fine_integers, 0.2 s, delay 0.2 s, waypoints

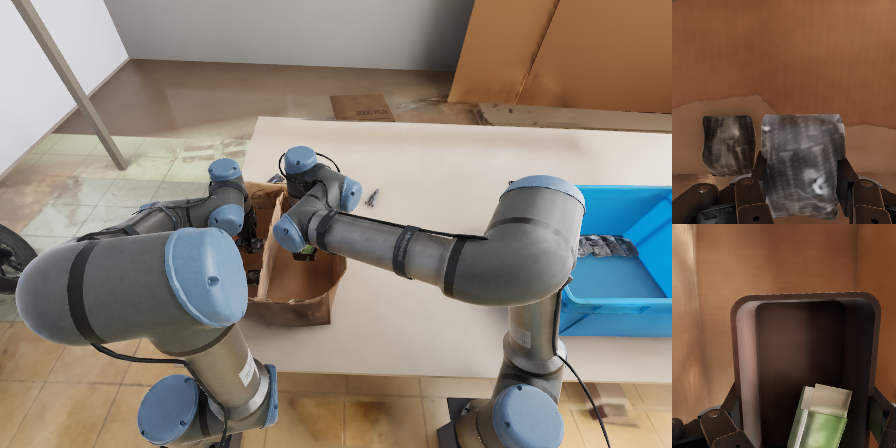R 461 125 153, 0 -1 -100, -4 -100 1, 75. L 477 303 100, 0 -4 -100, 100 -6 1, 44. Camera -122 42 917, 65 0 -76, 3 -100 3
46128,12515,15304,31356,-684,20,7509,47731,30309,9985,22639,21328,-360,4385

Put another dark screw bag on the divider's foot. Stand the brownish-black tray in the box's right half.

46138,12718,5797,31393,-345,-65,3448,47591,29030,4021,22963,21099,-414,361
